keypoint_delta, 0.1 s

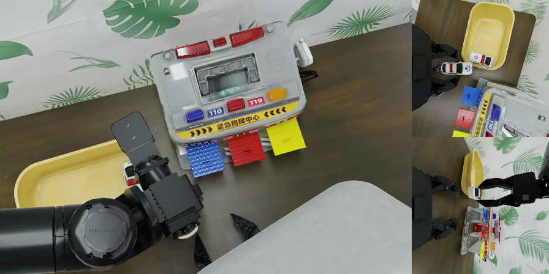R 17 963 28, -48 26 84, 87 0 49, 65. L -53 912 57, -2 100 3, 88 0 48, 39. Camera 1013, 0 98 19, 100 0 0

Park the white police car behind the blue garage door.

R500500500496500498504500502 L530507499491501495512501504
